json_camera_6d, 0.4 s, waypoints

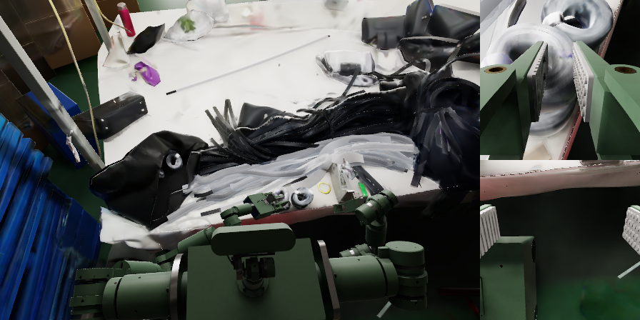R 443 209 1212, -2 27 96, 100 -4 4, 85. L 191 177 1282, 68 -4 73, 52 73 -45, 18. Camera 1277, -1 -54 -84
{"right": {"position": [0.443, 0.209, 1.212], "rotation": [-0.048, -0.963, 0.267, 0.999, -0.040, 0.037], "gripper": 0.085}, "left": {"position": [0.191, 0.177, 1.282], "rotation": [0.510, -0.687, -0.517, 0.523, 0.725, -0.448], "gripper": 0.018}}

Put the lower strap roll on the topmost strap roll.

{"right": {"position": [0.443, 0.209, 1.212], "rotation": [-0.048, -0.963, 0.267, 0.999, -0.040, 0.037], "gripper": 0.085}, "left": {"position": [0.194, 0.182, 1.281], "rotation": [0.509, -0.679, -0.529, 0.505, 0.733, -0.455], "gripper": 0.000}}
